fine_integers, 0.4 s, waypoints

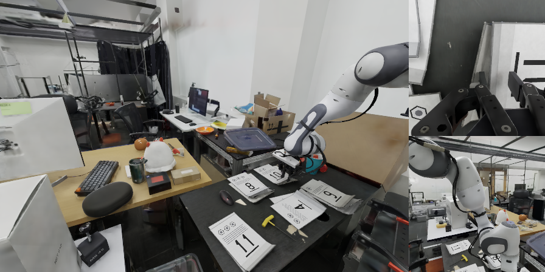R 560 -306 33, 7 0 -100, 98 -18 7, 35. Camera 241 588 615, 72 -60 -36, -64 -77 0
55967,-30614,3289,23758,19811,889,3473

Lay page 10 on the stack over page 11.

56179,-30899,2328,23671,19507,812,3454
